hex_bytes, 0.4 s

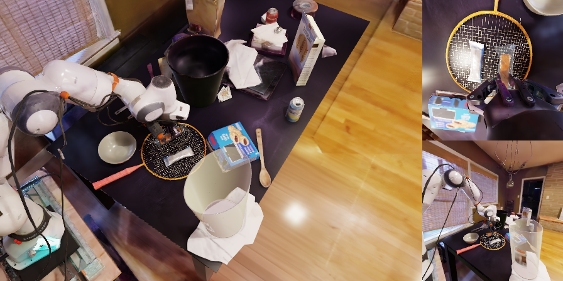R -179 1104 724, -2 100 1, -61 -2 79, 26. Camera 1174, 0 85 53, 100 0 0

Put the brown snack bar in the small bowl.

A3393C7538177FB834FFF
